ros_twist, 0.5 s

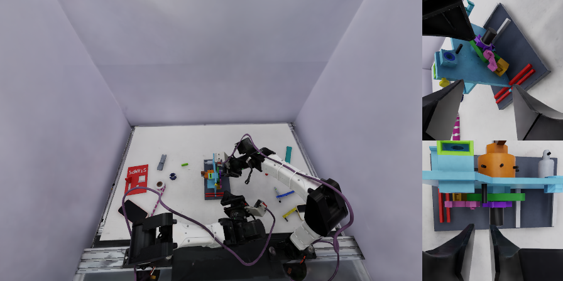R 316 -45 140, 8 69 -72, 100 -2 10, 19. L 200 -54 140, 94 -16 -30, -34 -52 -78, 60. Camera -55 41 878, 62 -2 -79, -4 -100 0

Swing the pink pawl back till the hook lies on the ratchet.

right_twist: {linear: {x: -0.001, y: 0.002, z: -0.001}, angular: {x: 0.00, y: 0.00, z: 0.00}}
right_gripper: {position: 0.019}
left_twist: {linear: {x: 0.000, y: 0.000, z: 0.000}, angular: {x: 0.00, y: 0.00, z: 0.00}}
left_gripper: {position: 0.060}
